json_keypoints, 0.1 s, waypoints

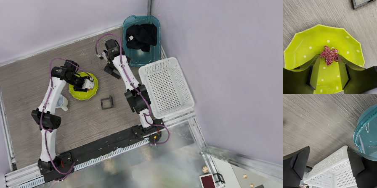R 376 -272 131, 11 11 -99, 64 -77 -1, 86. L 384 -19 44, -30 -44 -85, -85 52 3, 42. Camera 9 -263 1107, 19 -7 -98, -35 -94 0
{"right": {"points": [363.5, -285.1, 249.5, 342.5, -231.7, 131.5, 410.2, -313.0, 130.1]}, "left": {"points": [420.1, 33.4, 145.8, 358.0, -2.9, 44.9, 410.5, -35.0, 42.9]}}

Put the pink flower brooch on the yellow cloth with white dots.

{"right": {"points": [361.8, -284.2, 250.0, 341.1, -231.7, 131.5, 409.7, -313.1, 131.2]}, "left": {"points": [436.0, 48.9, 142.1, 378.8, 9.7, 40.4, 426.1, -18.4, 39.5]}}
